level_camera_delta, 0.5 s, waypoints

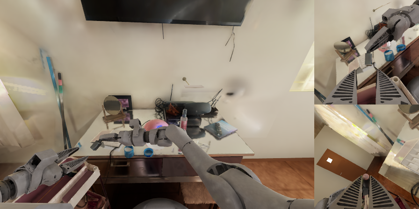R -287 463 522, -97 19 17, 25 83 49, 16. L -359 474 426, 28 40 87, 81 39 -44, 55. Base. Camera 626, 0 45 89, 100 0 0

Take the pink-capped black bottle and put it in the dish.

R499500499499500500485 L515499515507506497501
